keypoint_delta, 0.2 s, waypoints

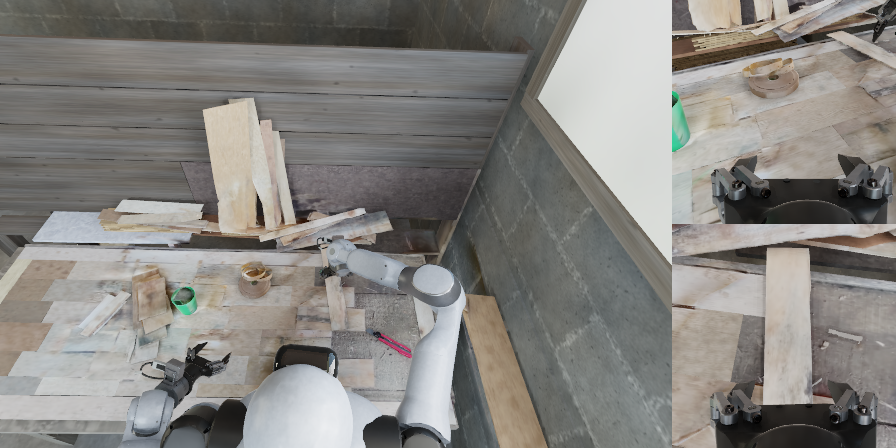R 34 1143 737, -4 95 31, 99 -1 13, 83. L -347 1106 434, 26 59 77, 94 2 -34, 90. Camera 1199, 2 74 67, 100 -3 0

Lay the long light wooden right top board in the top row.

R498500498494499499503500501
